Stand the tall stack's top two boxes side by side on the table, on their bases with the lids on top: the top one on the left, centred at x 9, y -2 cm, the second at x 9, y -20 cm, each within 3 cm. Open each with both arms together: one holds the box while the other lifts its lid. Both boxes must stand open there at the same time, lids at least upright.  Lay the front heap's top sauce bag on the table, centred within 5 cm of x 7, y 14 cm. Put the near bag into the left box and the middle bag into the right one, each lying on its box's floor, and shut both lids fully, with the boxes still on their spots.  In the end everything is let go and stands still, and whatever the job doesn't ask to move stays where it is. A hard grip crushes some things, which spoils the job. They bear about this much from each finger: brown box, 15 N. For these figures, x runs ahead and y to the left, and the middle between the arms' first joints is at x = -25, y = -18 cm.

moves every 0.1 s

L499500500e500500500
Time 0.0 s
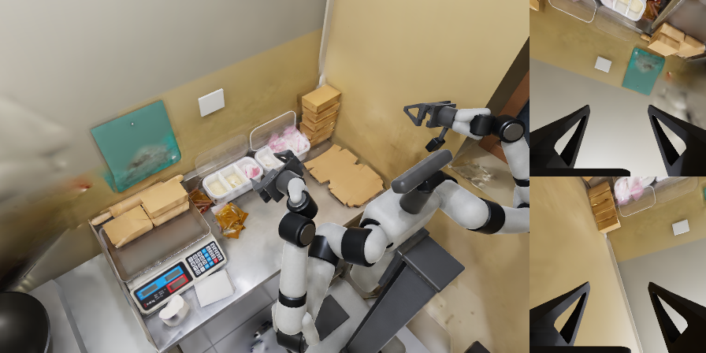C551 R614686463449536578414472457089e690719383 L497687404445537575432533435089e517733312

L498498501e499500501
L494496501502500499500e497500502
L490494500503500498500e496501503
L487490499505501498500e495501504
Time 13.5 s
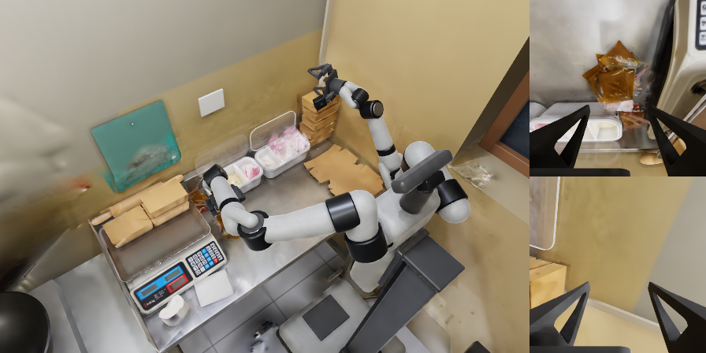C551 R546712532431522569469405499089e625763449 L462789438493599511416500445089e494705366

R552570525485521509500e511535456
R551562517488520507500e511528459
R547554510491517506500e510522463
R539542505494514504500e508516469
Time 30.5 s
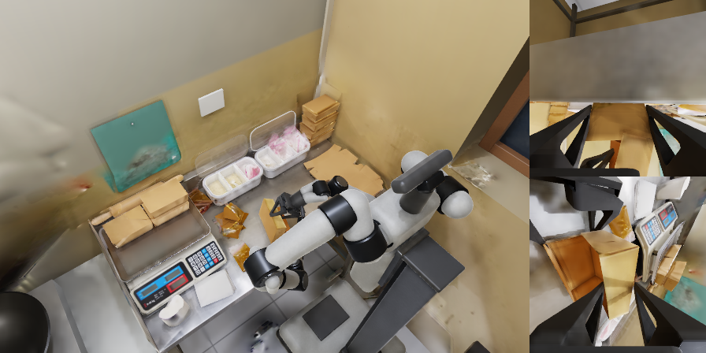C551 R506783426428568485436427478045e628777422 L514811416467556576408500460081e498712344

R476484492e475497506
R484491496e484497505
R489495499
R491497498
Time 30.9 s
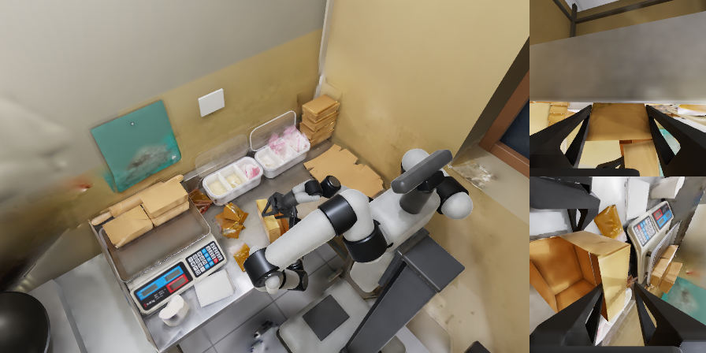C551 R500780424428568485436427478045e621776424 L514811416467556576408500460081e498712344

R492495497
R493496498
R493496497
R493497498
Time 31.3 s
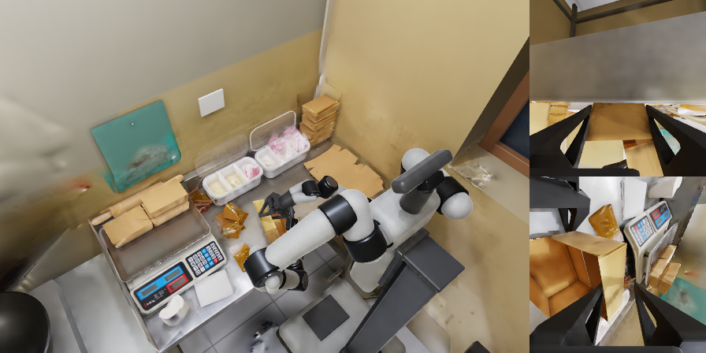C551 R497779423428567485436426478045e619776424 L514811416467556576408500460081e498712344

R496497498
R498498500
hold
hold
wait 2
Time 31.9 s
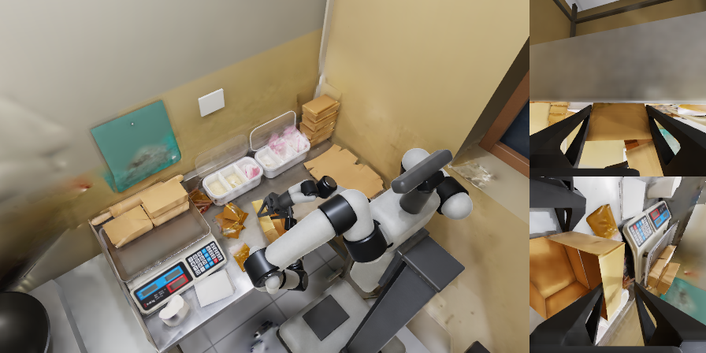C551 R497779423428567485436426478045e618776424 L514811416467556576408500460081e498712344

hold
hold
hold
R511492503
R523484506
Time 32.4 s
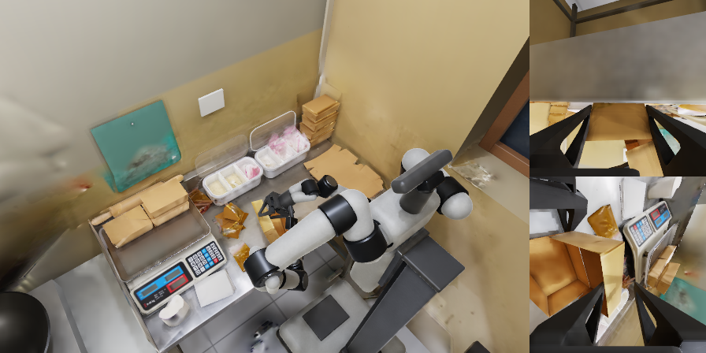C551 R499776423428568485436427477045e618776424 L514811416467556576408500460081e498712344

R522480518499501505500
R515488530498504507500
R510494524498504507500
R507490522498503509500 L500500500500500500510
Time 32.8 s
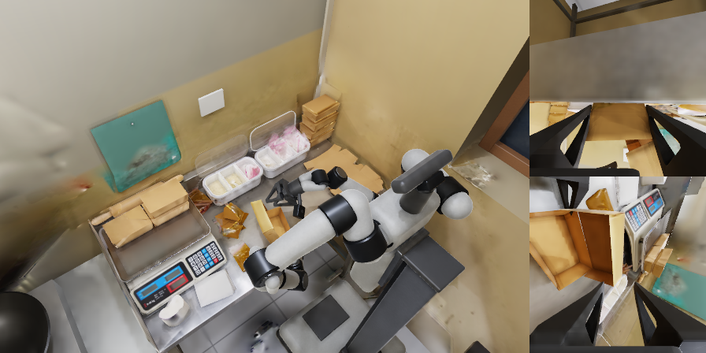C551 R504771434422561488441421482045e624776425 L514811416467556576408500460082e498712344

R506488528498503511500 L500500500500500500510
R506489536498505511500 L500500500500500500507
R506489531498504511500 L503495492497499499500
R506489531498504511500 L506490484494498497500
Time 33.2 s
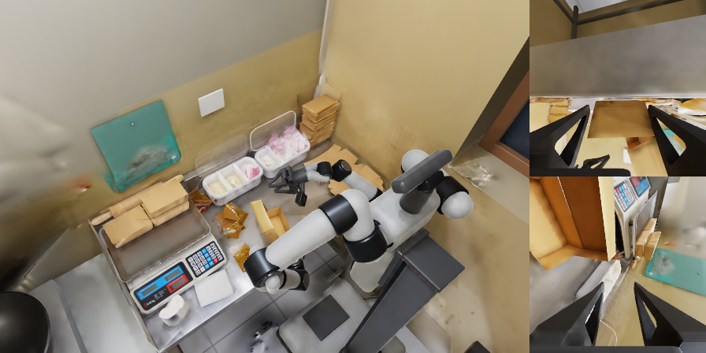C551 R506766448413548493453413487045e627776426 L516810414468559574408501460089e499710343

R506490532498505511500 L507486480493497497500
R507492532497505511500 L500481483492496497500
R510495532497505511500 L498476487492494497500
R510494531497504511500 L496473490493493497500
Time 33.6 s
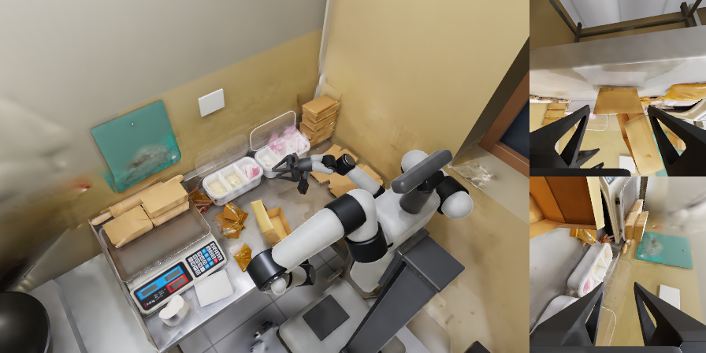C551 R509761462406534499467406492045e629777426 L518803408467568565411501454089e502698336

R513496530499507508500 L494470490492492496500
R516498532500510505500 L492466491492491495500
R516498528500511504500 L490466495493491497500
R518497528501512504500 L488469496493491497500e525477471
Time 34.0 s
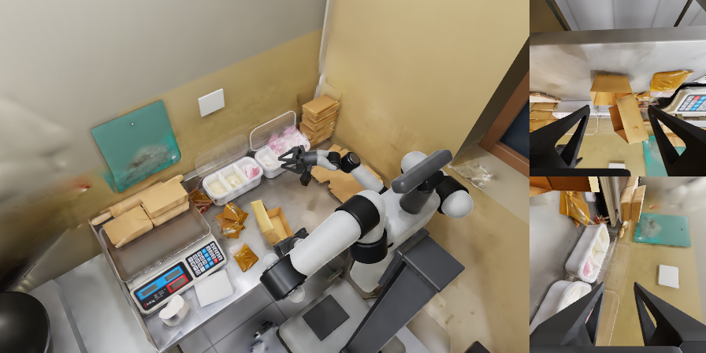C551 R514761474405528511472404497045e631778424 L516791405466578552417501445089e509685326

R521498528501512504500 L486469498493490496500e524481474
R521499528501512503500 L485472496493489496500
R521499527501512503506 L490484493494488496500
R522498528501513504506 L487486501498487498500
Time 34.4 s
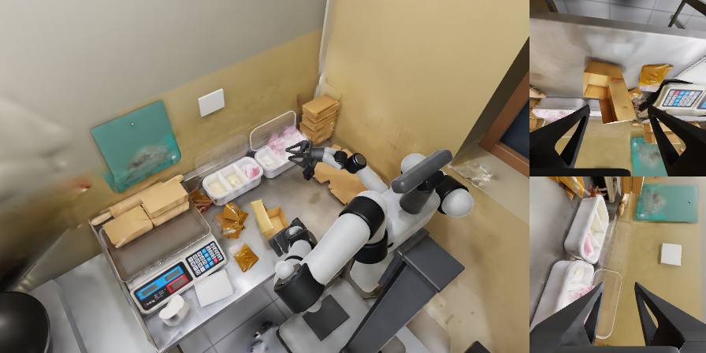C551 R522761485407524528475403500048e632779420 L512782404465584541426502433089e516680319

R522498528501512504500 L491491500498487498500
R522498526501512504500 L490491501498487498500
R523497529502513504500 L488491501499486498500
R522498527501512504500 L488492502499487498500
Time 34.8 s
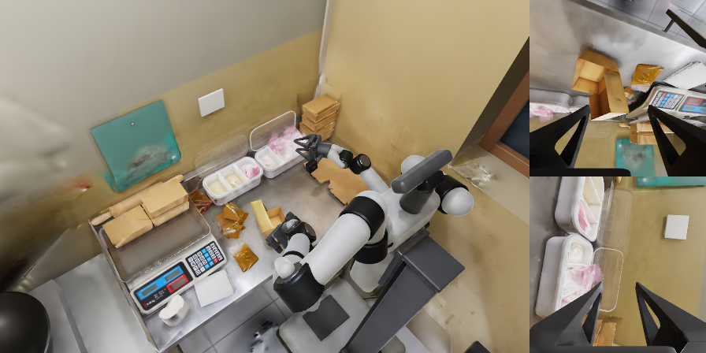C551 R531761497412520544479402503050e632780416 L508779405462587532439503421089e515680319

R523498527501512503500 L489493501498487497500
R524498529502513503500 L488493503498486497500
R523498527502512503500 L490494503498487498500
R523498526500511502505 L492495503498488497500e497496510
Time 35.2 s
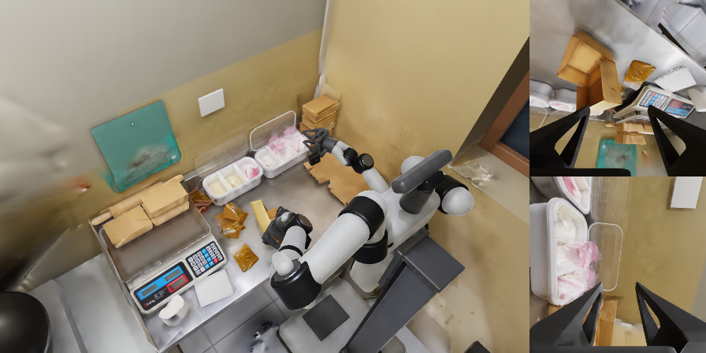C551 R539760508420516558483401504051e631780414 L504776406461589523456504410089e514679321

R526498527499512501505 L492495503498488496500e497494511
R526499527498512501500 L484490507499489500500
R526499526497511499500 L484488510500489500500
R528499526496511498500 L489495503498487497500
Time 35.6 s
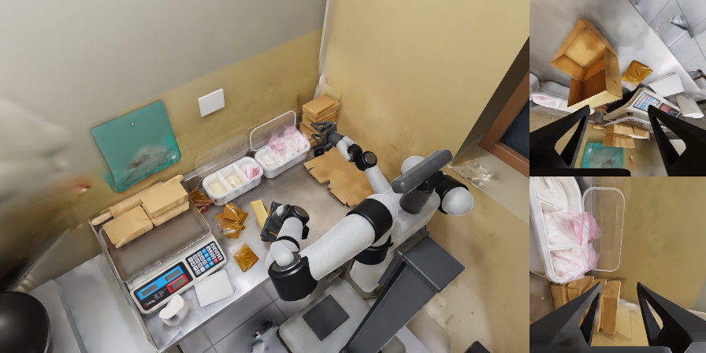C551 R550760518431519570484402510054e629781414 L500773408462591516471505404089e512678324

R528497526495510498500 L488496502497487498500
R527493526496510499500 L489499502497487497500
R528491526496510499500 L489500502497487496500
R527493525496510499500 L489499502497487497500e495496515
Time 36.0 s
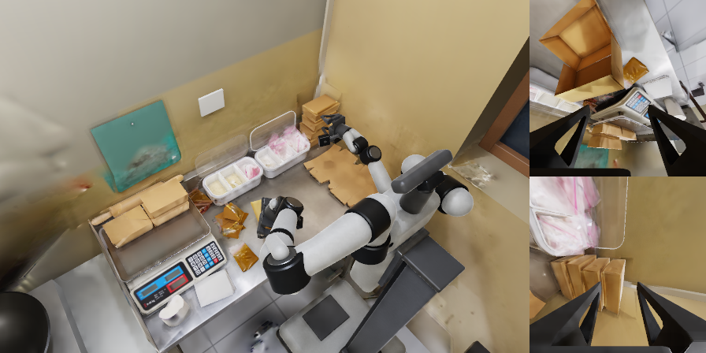C551 R561759529442526578483403519054e627780416 L496772409464593506490503401089e510678328

R527494525496510499500 L490500502497488497500e495496516
R527495526496510499500 L489496506498489498500
R529495526496510498500 L487494508499488498500
R517496515497506499500 L487499506499484497500
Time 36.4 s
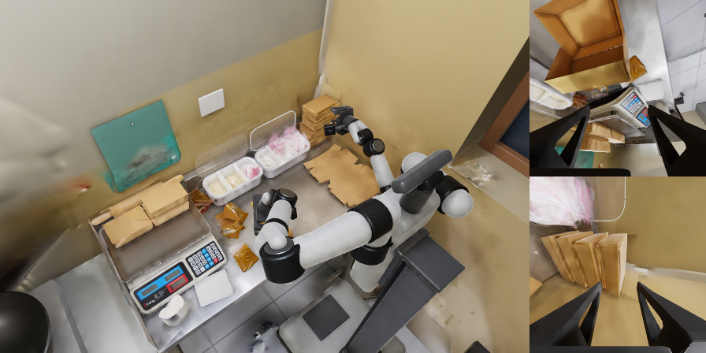C551 R571757538454531583484405527054e625779420 L491771412468595499508502400089e507678334

R505497505 L487502505500482496500
L487504506501481495500
L487504506501481495500
L488506506501481495500
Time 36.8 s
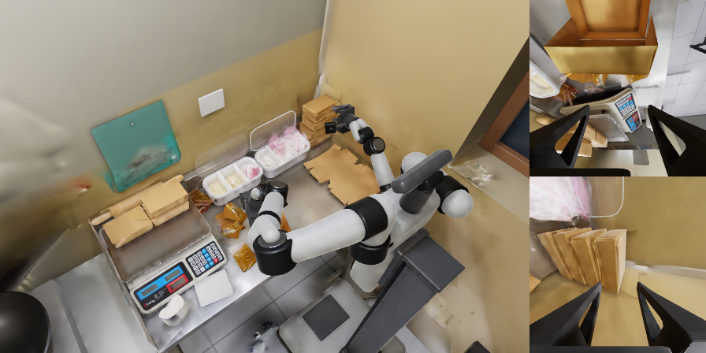C551 R572757539455532583484405528054e625779421 L485771415474596495534504406089e504681339

L489507507502482495500
L488508508502481495500
L488508509502481495500
L488509511502482496500
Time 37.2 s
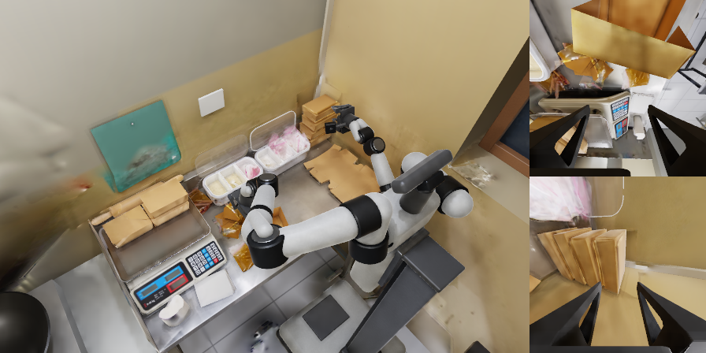C551 R572757539455532583484405528054e625779421 L479773418482598492559504419089e500685345

L488510511502482496500
L489510511503482495500
L489510510503482495500
L490511508503481496500
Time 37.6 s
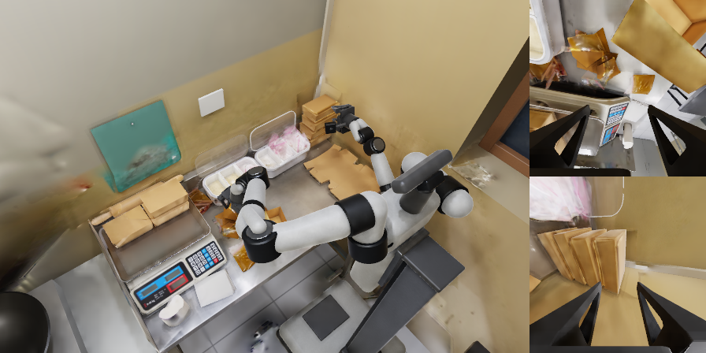C551 R572757539455532583484405528054e625779421 L473776423490599492578503438089e497690351

L491512508502481495500
L493512508502482495500
L493512507503481495500
L493518507502481497500
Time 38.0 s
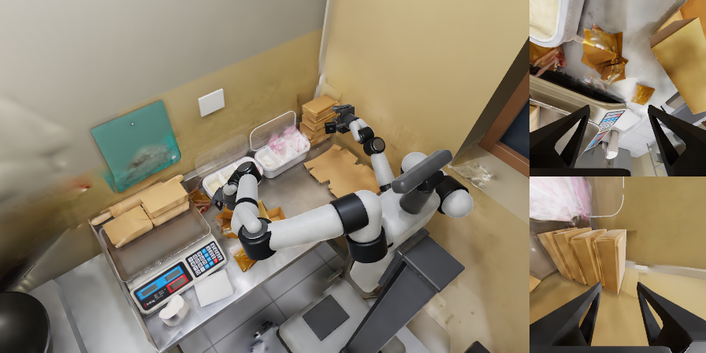C551 R572757539455532583484405528054e625779421 L469779426497600495592501462089e495697356

L491523507500481498500
L497526506499483498500
L501524505500486499500
L502520502500488499500
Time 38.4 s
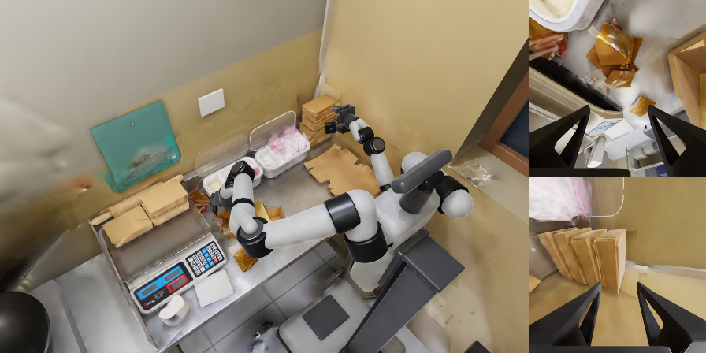C551 R572757539455532583484405528054e625779421 L466787429498600495599501484089e494706362

L502513499499493498500
L502511499499495499500e501505506
L501510500500494499500
L501509501500494500500
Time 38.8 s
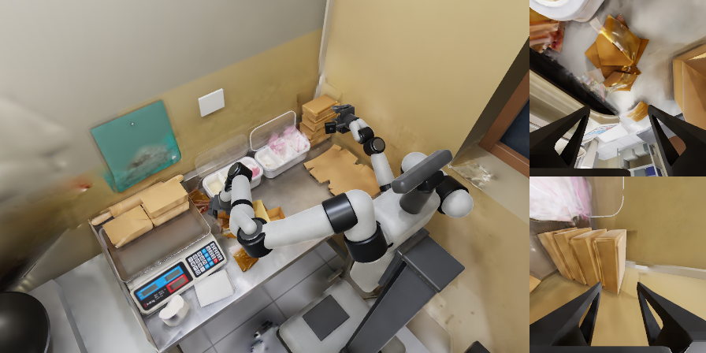C551 R572757539455532583484405528054e625779421 L466791428499600495600501492089e493709363

L501509501500494499500
L502511499499494499500
L502511499499494499500
L503509500500495499500e501502506
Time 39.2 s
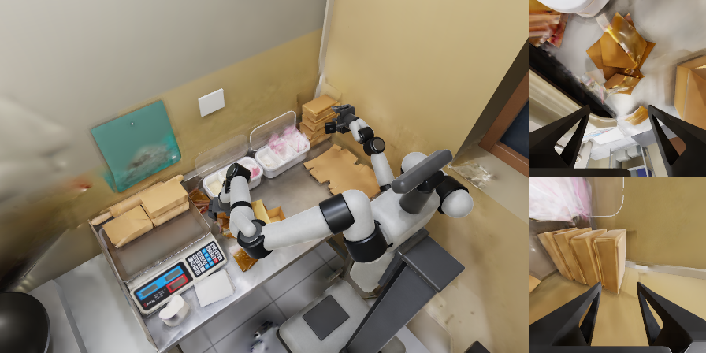C551 R572757539455532583484405528054e625779421 L466794428500600495600500501089e493713365

L503506500e501497505
hold
L498496505
L499497504
